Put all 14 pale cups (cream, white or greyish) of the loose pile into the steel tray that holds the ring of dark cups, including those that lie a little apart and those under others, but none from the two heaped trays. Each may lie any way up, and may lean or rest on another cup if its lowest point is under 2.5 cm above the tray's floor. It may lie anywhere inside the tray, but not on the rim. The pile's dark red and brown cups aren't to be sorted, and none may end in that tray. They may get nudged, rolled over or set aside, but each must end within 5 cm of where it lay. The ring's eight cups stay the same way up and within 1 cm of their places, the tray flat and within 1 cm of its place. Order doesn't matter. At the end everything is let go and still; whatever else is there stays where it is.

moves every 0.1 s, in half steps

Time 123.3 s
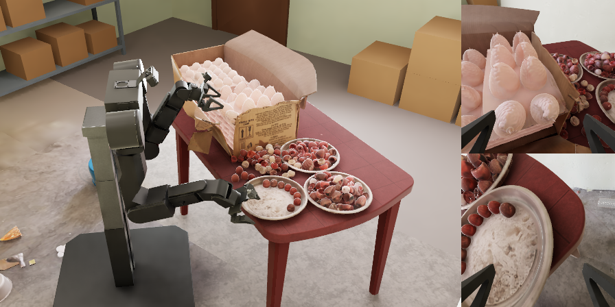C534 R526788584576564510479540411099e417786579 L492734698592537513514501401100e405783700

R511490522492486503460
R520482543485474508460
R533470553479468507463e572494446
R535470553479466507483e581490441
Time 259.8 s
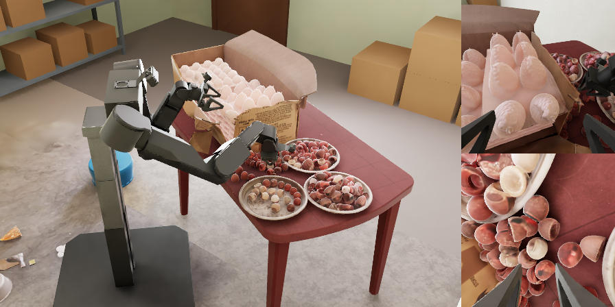C534 R544786661511594534488535407037e494739588 L492734698592537513514501401100e405783700

R500514502
R500508500
R503504496
R503502496
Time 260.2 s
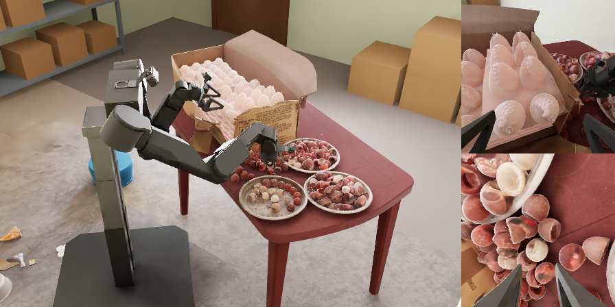C534 R544788662511594533488535407037e493740589 L492734698592537513514501401100e405783700

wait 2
R501514504
R503524508
R499528510
R499524508
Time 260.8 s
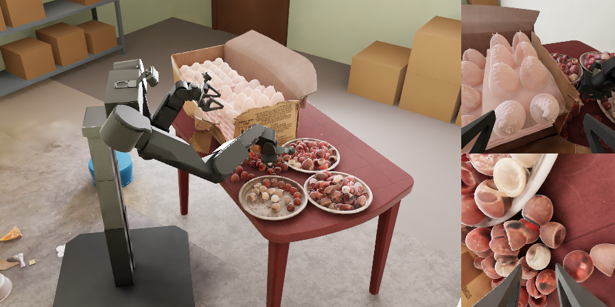C534 R544791664512594534489535407037e492741591 L492734698592537513514501401100e405783700

R501518506
R501516504
R499516504
R499516504
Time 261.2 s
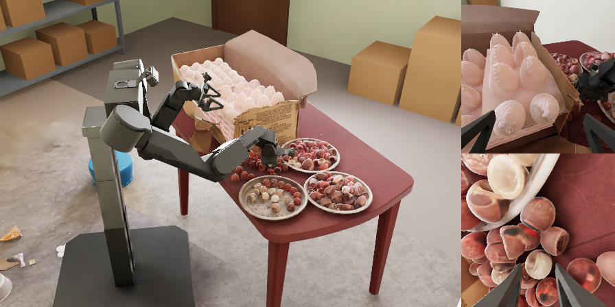C534 R545794665512594533489535407037e492741593 L492734698592537513514501401100e405783700

R499516504
R500510502
R498504502e505494497
Re505492495
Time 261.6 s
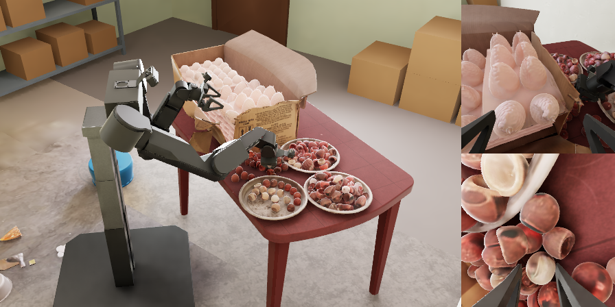C534 R544796666511593535487536408037e492741594 L492734698592537513514501401100e405783700

R505498495
R507498491
R508498489
R507496493
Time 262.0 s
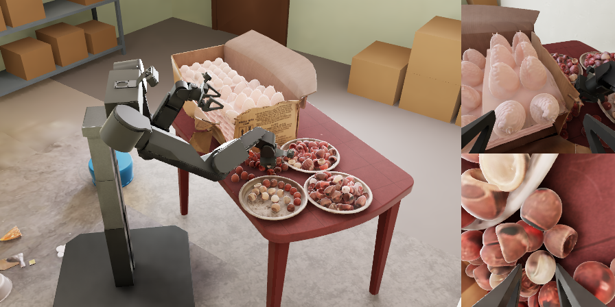C534 R543796667510593535488536407037e492741594 L492734698592537513514501401100e405783700

R505496497
R505498497
hold
hold
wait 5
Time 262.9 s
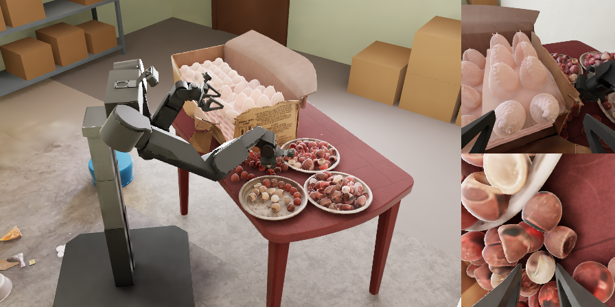C534 R544796666511593534488535407037e492741594 L492734698592537513514501401100e405783700

hold
hold
R500500500502500500495
R500498500502500500495
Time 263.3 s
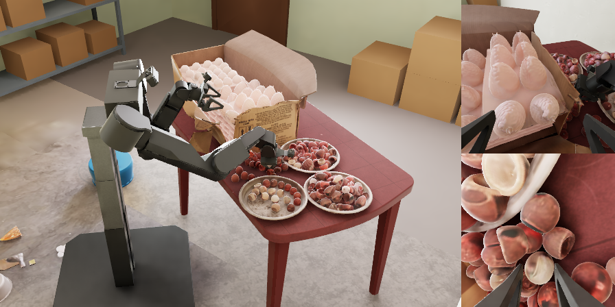C534 R544796666511593534488535407035e492741594 L492734698592537513514501401100e405783700

R500500498502500502492
R498500502502500502492
R499500504502500500492
R499498504500500500492
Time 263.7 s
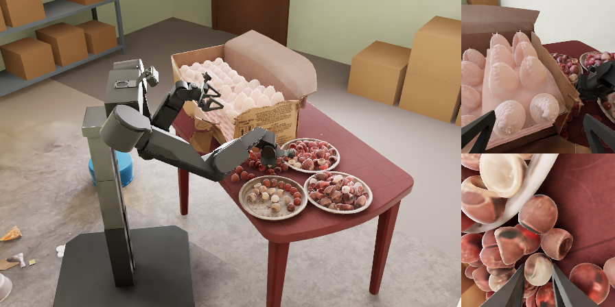C534 R544796666511593534488535407029e492741594 L492734698592537513514501401100e405783700

R498500502500500502495
R497498504500500500495
R503482506500500500506
R507464509
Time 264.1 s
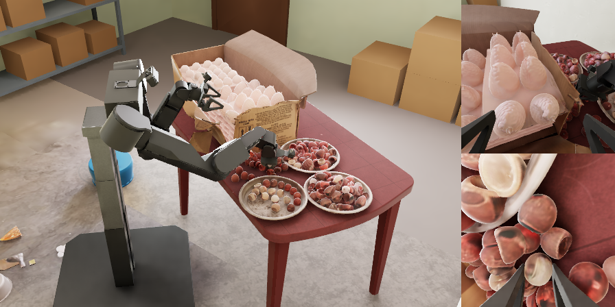C534 R544795666510594534488535407029e492740594 L492734698592537513514501401100e405783700

R511450510
R507446509
R497448510
R497448506
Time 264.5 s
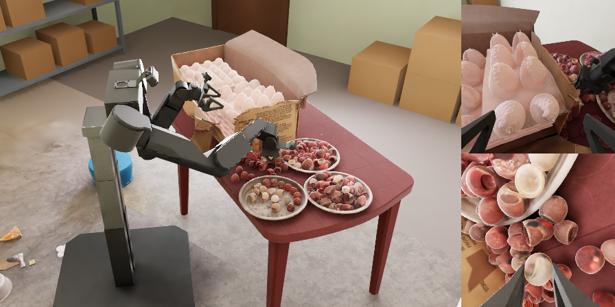C534 R545785667510593534487535407029e495736594 L492734698592537513514501401100e405783700

R504466499
R507484495
R501500494
R499504494
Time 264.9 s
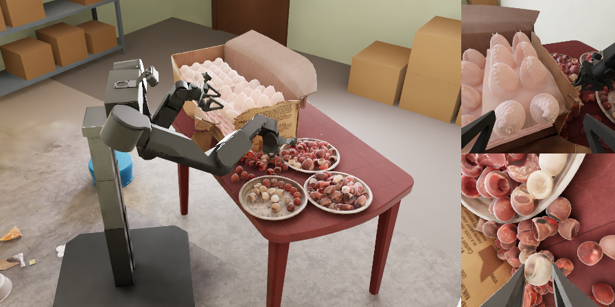C534 R545782667511593535488536407029e496734594 L492734698592537513514501401100e405783700

R499504496
R499504496
R501502496
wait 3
R492496471498498498500
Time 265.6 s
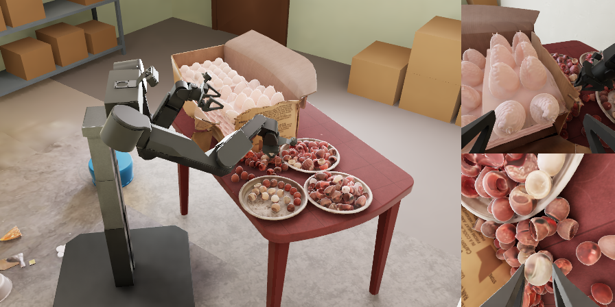C534 R545782667511593534488535407029e496734593 L492734698592537513514501401100e405783700

R486492441497494495500
R491492438497494494500
R484496439497494495500
R475492446499490496500
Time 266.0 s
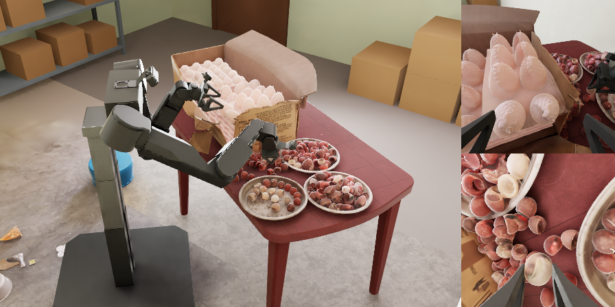C534 R543780654512594532492533406029e496736579 L492734698592537513514501401100e405783700

R474492438497488494500
R485498449497494494500
R484498453497494495500
R477496448497490495500
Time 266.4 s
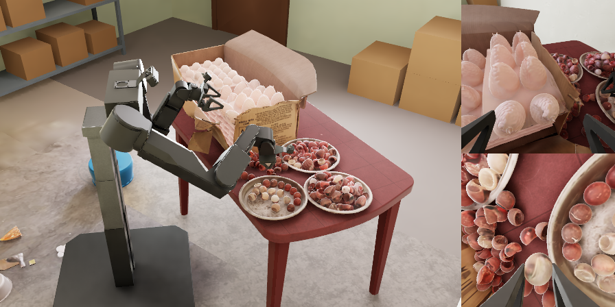C534 R540779644513594530497531405029e496736569 L492734698592537513514501401100e405783700

R478498430497490494500
R488502442497496495500
R483502451496494497500
R478498453499490496500
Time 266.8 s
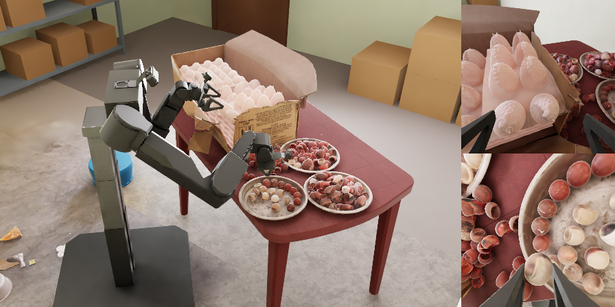C534 R537778631515595528503528404029e493736555 L492734698592537513514501401100e405783700

R475498436497490494500
R484504441496496497500e488484442
R483502451496494497500e487482446
R481498449497490495500
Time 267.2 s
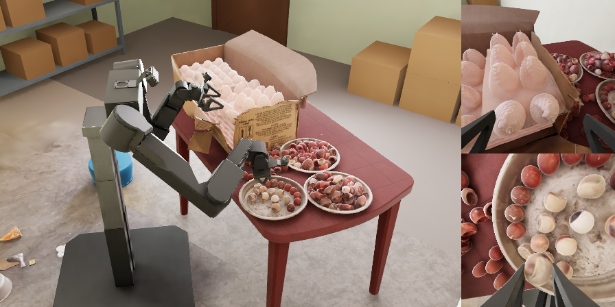C534 R533779619515595526508526404029e490734543 L492734698592537513514501401100e405783700

R485492431497492492500
R490500442497496495500
R489522466498496498500
R492532485499494496500
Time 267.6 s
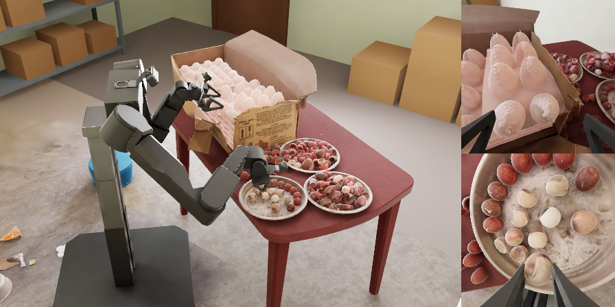C534 R532780609518595524512523403029e486732534 L492734698592537513514501401100e405783700

R488540484498494498500
R493532477
R497524479498498498500
R499522492
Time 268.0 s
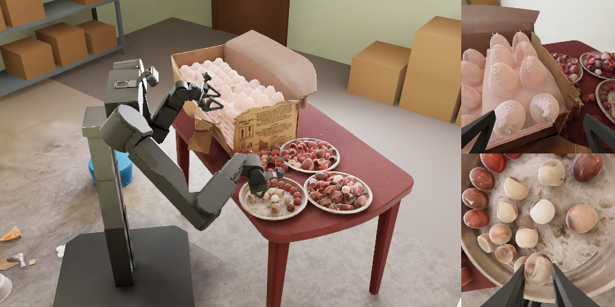C534 R530786606518595524516522404029e483735531 L492734698592537513514501401100e405783700

R501520496
R502520498
R502520498
R502520500
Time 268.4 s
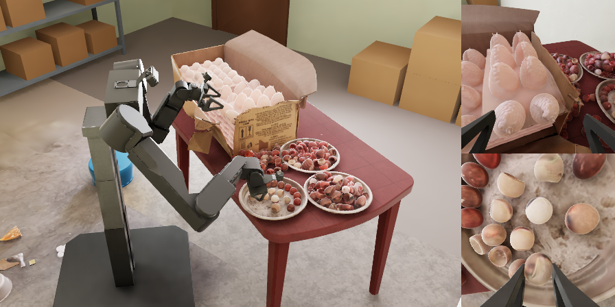C534 R530789605519595524516521404029e482736531 L492734698592537513514501401100e405783700

R504520503
R503518505
R501512504
R501506504
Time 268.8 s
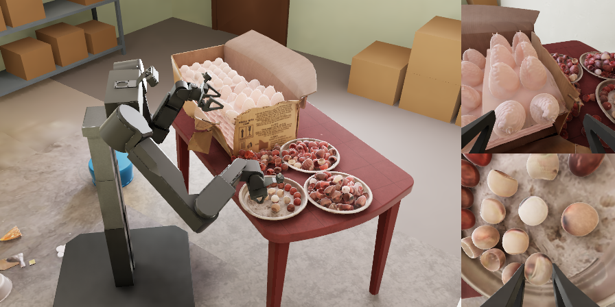C534 R530792604519595524516521403029e481737531 L492734698592537513514501401100e405783700

R501502504500500500514
R501502506500500500508
R503502506502500500505
R503502508
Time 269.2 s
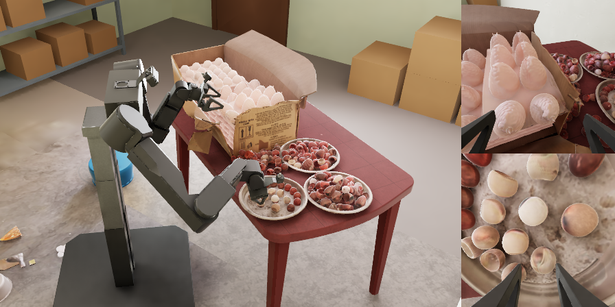C534 R530792604519595523516521403038e481737531 L492734698592537513514501401100e405783700

R501502504
R499502506
R499502508
R499500508
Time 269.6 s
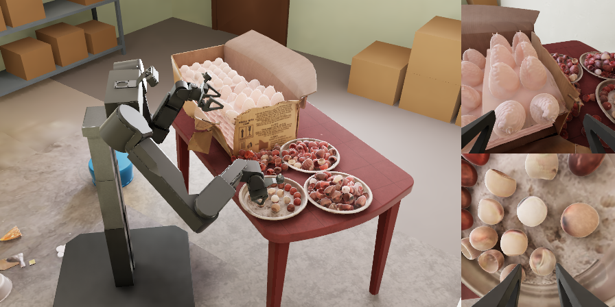C534 R530792604519595523516521403038e481738531 L492734698592537513514501401100e405783700

R499500504
hold
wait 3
R508472501
R514448502
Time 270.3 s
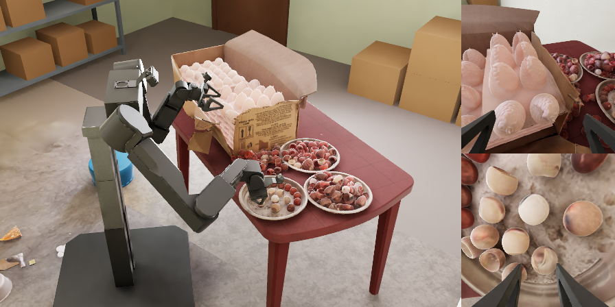C534 R530791605517596523515521403038e482737532 L492734698592537513514501401100e405783700

R520432533499496496500
R517428563499490492500
R506456588499482492495
R495482590499480496495
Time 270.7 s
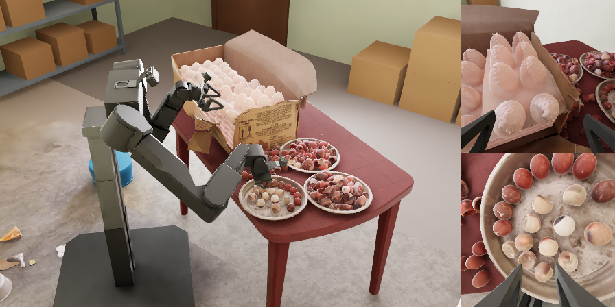C534 R533780616519595525521521405035e488733539 L492734698592537513514501401100e405783700

R497496578497484495492
R503496547497492495492
R503496549496490497492
R506496557497488495492
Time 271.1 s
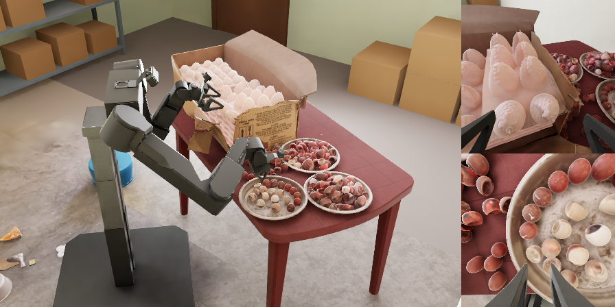C534 R533780627519595526528520406023e492733548 L492734698592537513514501401100e405783700

R506494576497486494492
R502494555497490495492
R505498549496490497493
R509498554495488495494
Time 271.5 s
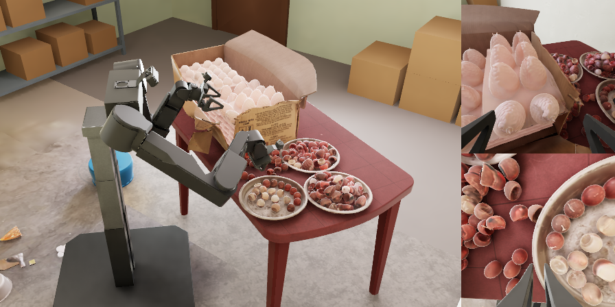C534 R533779638519595527535519408012e496732557 L492734698592537513514501401100e405783700

R506496574495486493495
R502494557497490495495
R505494549497492495495
R511496552495490495500
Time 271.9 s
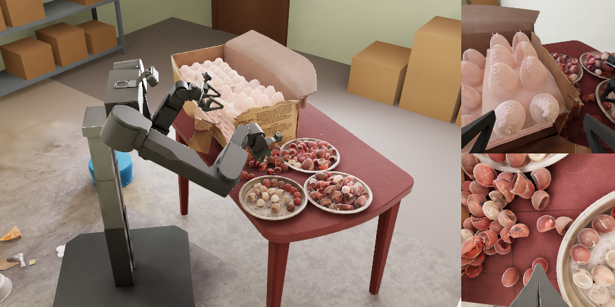C534 R533779649519594527542517411000e498731567 L492734698592537513514501401100e405783700

R512492572495486493500
R506490557497490495500
R509498548497492495506
R512506546497490495500
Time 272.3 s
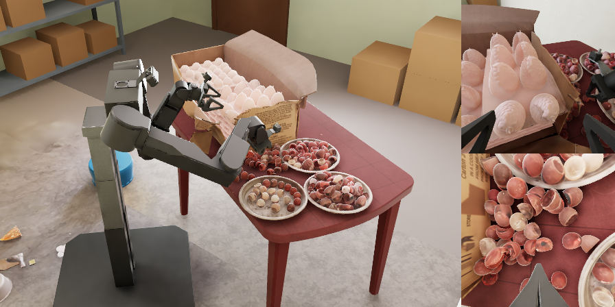C534 R534777662519594528549516415000e500729578 L492734698592537513514501401100e405783700

R511506550495492495500
R505500551497492495500
R506500529497494495500
R509512509
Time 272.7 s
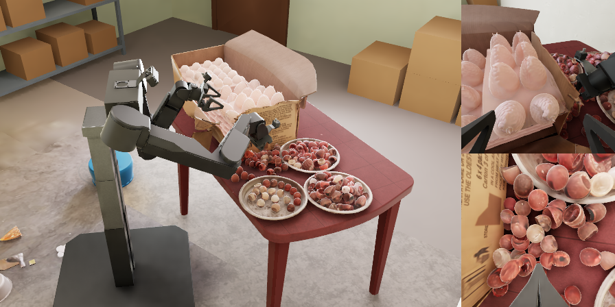C534 R535778671519594529554515417000e500727587 L492734698592537513514501401100e405783700

R510520501
R503522506
R497520508
R495522505496496499500
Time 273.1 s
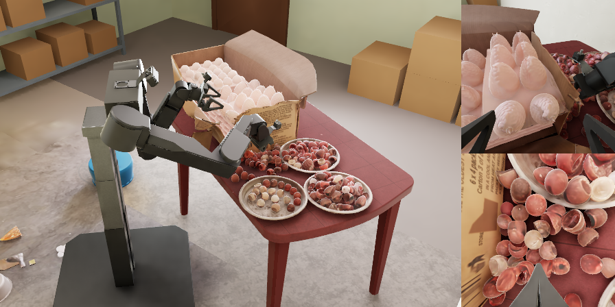C534 R537781672520594528554514417000e499728589 L492734698592537513514501401100e405783700

R495522503
R499520504
R497520506
R495516503
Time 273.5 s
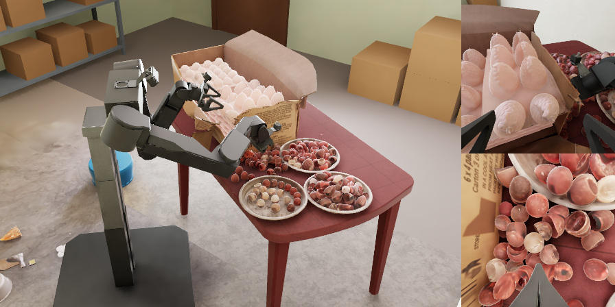C534 R537784673520594528555513417000e499729590 L492734698592537513514501401100e405783700

R496510501
R498506500
R496506501
R496504501
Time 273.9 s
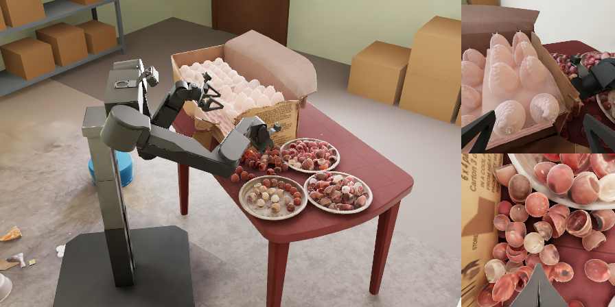C534 R537784673520594528555513417000e499729590 L492734698592537513514501401100e405783700

R496504501
R498502502
hold
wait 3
R494522503501498510500
